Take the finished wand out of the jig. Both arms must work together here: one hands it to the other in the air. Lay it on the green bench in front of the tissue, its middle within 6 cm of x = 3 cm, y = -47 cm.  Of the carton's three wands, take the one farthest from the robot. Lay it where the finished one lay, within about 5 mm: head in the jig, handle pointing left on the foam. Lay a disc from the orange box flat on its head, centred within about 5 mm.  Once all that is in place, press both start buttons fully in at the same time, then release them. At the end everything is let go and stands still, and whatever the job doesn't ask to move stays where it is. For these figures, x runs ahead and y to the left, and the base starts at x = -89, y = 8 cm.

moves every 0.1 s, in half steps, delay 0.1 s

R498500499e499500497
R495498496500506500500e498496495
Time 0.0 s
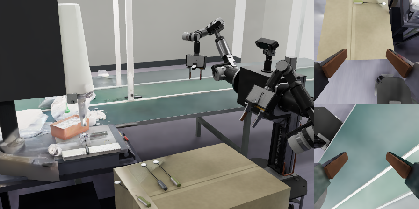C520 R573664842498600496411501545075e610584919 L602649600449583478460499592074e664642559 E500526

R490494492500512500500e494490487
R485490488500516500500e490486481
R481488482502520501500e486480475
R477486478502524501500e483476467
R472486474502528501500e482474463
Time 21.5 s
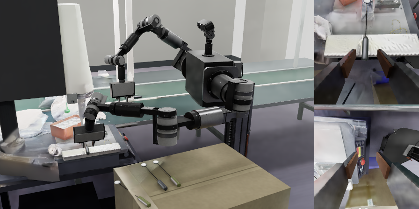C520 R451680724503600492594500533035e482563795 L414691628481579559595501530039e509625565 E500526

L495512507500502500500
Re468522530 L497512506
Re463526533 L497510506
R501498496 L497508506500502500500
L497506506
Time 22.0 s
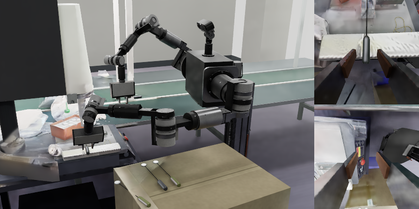C520 R451680724503600492594500533035e478565798 L413694629482579559596501529039e508627568 E500526

Re472522527 L497506504
Re468528530 L499506504
R498496498 L499506506
L497504504
L497504504
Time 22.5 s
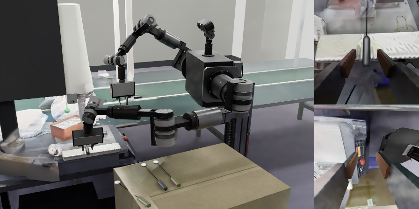C520 R451680724503600492594500534035e476568800 L412696630482579559596501529039e507628569 E500526

Re480518517 L499504504
Re482518517 L499504504
L499504504
hold
L500502502500502500500
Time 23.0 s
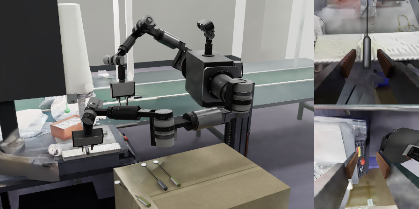C520 R451680724503600492594500534035e474569802 L412697631482579559596501528039e506629570 E500526

L500504502
L497502504
L497502504
Re490510508 L499502504
Re488512510 L500502502
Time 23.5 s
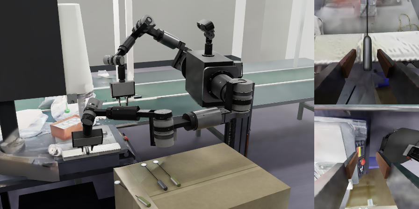C520 R451680725502600492594500534035e473570803 L411698632483579559596501528039e506630572 E500526

L500504502
hold
hold
hold
hold
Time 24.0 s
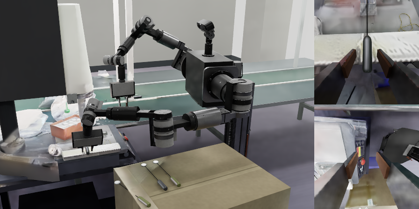C520 R451680724503600492594500534035e472571803 L411699632483579559596501528039e506630572 E500526

hold
hold
hold
L500500500500500500461
L500500500500500500461
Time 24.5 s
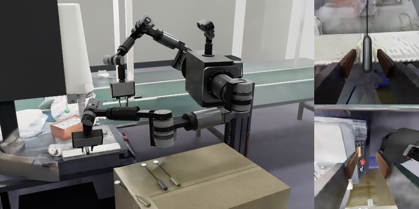C520 R451680724503600492594500534035e472571804 L411699632483579559596501528017e506630572 E500526

L500498500500500500484
L500498500500500500484
L500498500500500500484
L500486500
L500476500
L500472500
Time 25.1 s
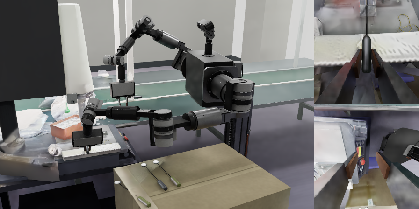C520 R451680724503600492594500534035e472571804 L411697632483579559596501527017e506629572 E500526

L500470500
L498474500
L498486500
L500496500
hold
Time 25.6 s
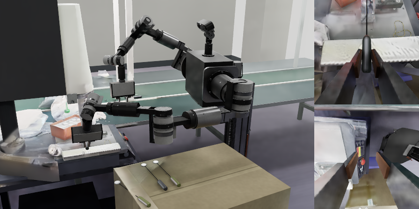C520 R451680724503600492594500534035e472571804 L411692632483579559596501527017e506626572 E500526

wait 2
L503498507e497498504
L509496526499502496490e496496511
L519496551496502491490e489494522
L528496573492502490490e489490526
L539494589490504490490e486488532
